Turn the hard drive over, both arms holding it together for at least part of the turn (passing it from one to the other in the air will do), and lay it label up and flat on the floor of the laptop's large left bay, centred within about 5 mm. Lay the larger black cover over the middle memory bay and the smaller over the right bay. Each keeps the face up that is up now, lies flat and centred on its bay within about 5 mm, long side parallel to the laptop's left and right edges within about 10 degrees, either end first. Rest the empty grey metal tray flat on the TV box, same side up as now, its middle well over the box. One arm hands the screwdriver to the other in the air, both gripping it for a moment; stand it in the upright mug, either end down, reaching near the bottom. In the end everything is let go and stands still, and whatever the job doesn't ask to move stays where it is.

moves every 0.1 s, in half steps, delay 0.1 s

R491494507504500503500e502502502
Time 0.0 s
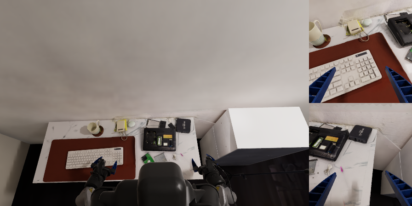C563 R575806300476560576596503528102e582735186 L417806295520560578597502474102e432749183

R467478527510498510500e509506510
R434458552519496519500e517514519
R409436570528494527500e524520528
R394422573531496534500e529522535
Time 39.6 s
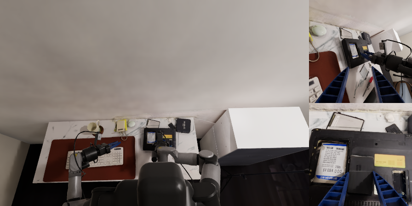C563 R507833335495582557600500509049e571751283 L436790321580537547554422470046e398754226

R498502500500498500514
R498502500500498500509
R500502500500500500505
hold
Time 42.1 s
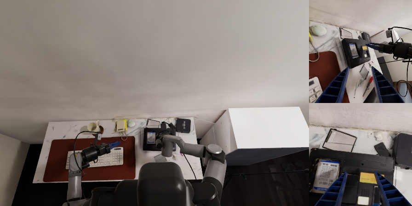C563 R516822349495586551599497515057e577740290 L436790321580537547554422470046e398754226

R551536582490498500500e491486515
R555526584495500503500e494486513
R553514580499502504500e494486511
R546506567501504504500e494490509
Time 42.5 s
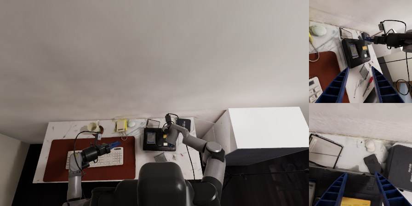C563 R526828365492588546598499518057e576738292 L436790321580537547554422470046e398754226

R531498546e497492506
R511498518e500496502
R499500504
hold
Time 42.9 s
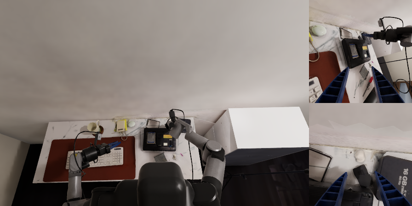C563 R530828370492588547599500516057e575737293 L436790321580537547554422470046e398754226

hold
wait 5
R502512502500500500460
R501524504500500500460
R504532503498500500469
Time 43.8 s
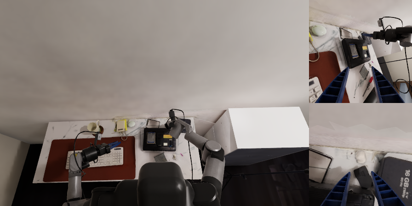C563 R530830371492587548599501516023e574738293 L436790321580537547554422470046e398754226

R504528501498500500488
R504528499
R501532496
R501528494
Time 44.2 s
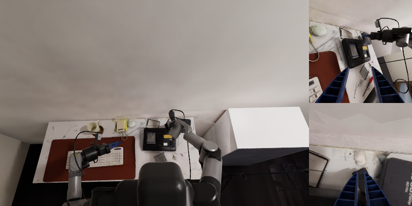C563 R530835372492588547599501516012e570740293 L436790321580537547554422470046e398754226

R503526496
R503526496
R503524494
R503518496
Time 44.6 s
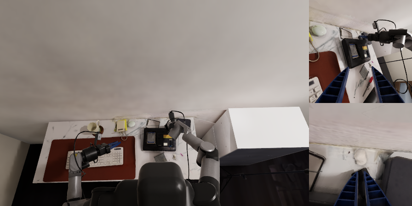C563 R530840372492588547599501516012e568741293 L436790321580537547554422470046e398754226

R503512496
R501510496
R501508496
R501506496
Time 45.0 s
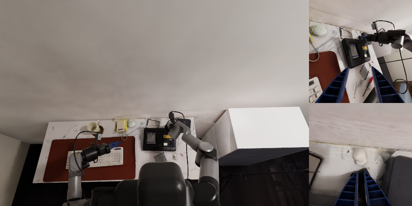C563 R530841372492588547599501516012e566742292 L436790321580537547554422470046e398754226

R490504496498506500500
R478504496498510500500
R470504495498510500500
R472504497502512500500
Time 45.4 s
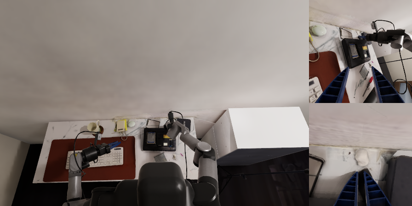C563 R527841372495588548599500510011e562743293 L436790321580537547554422470046e398754226

R476504500506512501500
R476504500506510501500
R484506499506510499500
R490504498504506499500
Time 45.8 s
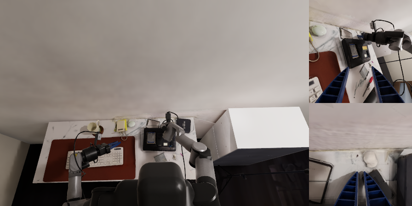C563 R522841373498585553600501502011e557744292 L436790321580537547554422470046e398754226

R492504501504506499500
R497504508506508499500
R493504507506508499500
R493502507506508499500
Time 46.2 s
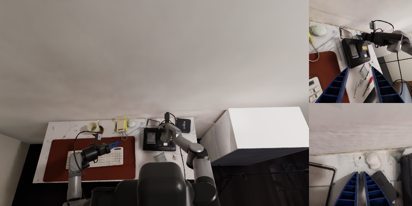C563 R521842375502583556600500496011e553745291 L436790321580537547554422470046e398754226

R491500507506506499500
R493500507506504501500
R495500507504504501500
hold
